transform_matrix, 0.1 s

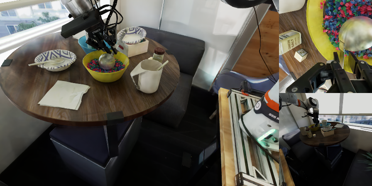R 644 45 76, -44 -29 -85, 84 20 -50, 25. Camera 352 534 364, 22 -71 -66, -92 -38 10
matrix: -0.313 0.842 -0.439 0.644 0.937 0.200 -0.285 0.045 -0.152 -0.501 -0.852 0.076; gripper: 0.025

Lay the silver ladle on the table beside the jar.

matrix: -0.330 0.842 -0.428 0.643 0.932 0.219 -0.287 0.041 -0.148 -0.494 -0.857 0.078; gripper: 0.000
